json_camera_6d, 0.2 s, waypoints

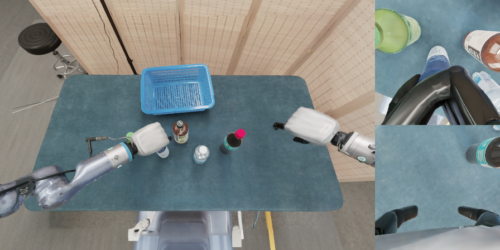R 332 30 519, 0 38 93, -83 -52 21, 56, tips -12 93 120, -25 140 134, -27 83 82, -42 84 70, -57 82 62. L -113 68 581, 1 40 92, 90 -41 17, 44, tips 17 93 120, 34 132 135, 32 80 80, 45 82 66, 61 82 59. Camera 740, 1 -38 -92
{"right": {"position": [0.332, 0.030, 0.519], "rotation": [-0.561, 0.766, -0.313, -0.828, -0.521, 0.209], "gripper": 0.056, "thumb": [-0.012, 0.093, 0.120], "index": [-0.025, 0.140, 0.134], "middle": [-0.027, 0.083, 0.082], "ring": [-0.042, 0.084, 0.070], "little": [-0.057, 0.082, 0.062]}, "left": {"position": [-0.113, 0.068, 0.581], "rotation": [-0.441, -0.822, 0.360, 0.897, -0.408, 0.170], "gripper": 0.044, "thumb": [0.017, 0.093, 0.120], "index": [0.034, 0.132, 0.135], "middle": [0.032, 0.080, 0.080], "ring": [0.045, 0.082, 0.066], "little": [0.061, 0.082, 0.059]}}

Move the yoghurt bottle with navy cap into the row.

{"right": {"position": [0.332, 0.030, 0.519], "rotation": [-0.562, 0.766, -0.313, -0.827, -0.521, 0.209], "gripper": 0.062, "thumb": [-0.012, 0.093, 0.119], "index": [-0.025, 0.139, 0.134], "middle": [-0.027, 0.083, 0.082], "ring": [-0.042, 0.084, 0.070], "little": [-0.057, 0.082, 0.062]}, "left": {"position": [-0.111, 0.057, 0.584], "rotation": [-0.303, -0.882, 0.360, 0.953, -0.275, 0.127], "gripper": 0.000, "thumb": [0.017, 0.093, 0.120], "index": [0.034, 0.132, 0.135], "middle": [0.032, 0.080, 0.080], "ring": [0.045, 0.082, 0.066], "little": [0.061, 0.082, 0.059]}}
